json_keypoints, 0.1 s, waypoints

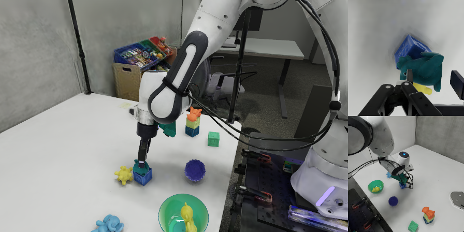R 574 43 107, 9 23 -97, -34 92 18, 57. Camera 256 533 642, 31 -80 -51, -93 -36 0
{"arm": {"points": [562.4, 16.2, 222.9, 586.6, 8.1, 99.5, 560.5, 78.9, 113.6]}}

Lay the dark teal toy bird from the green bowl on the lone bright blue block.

{"arm": {"points": [558.6, 10.9, 241.2, 583.2, 2.2, 118.0, 557.5, 73.0, 131.7]}}
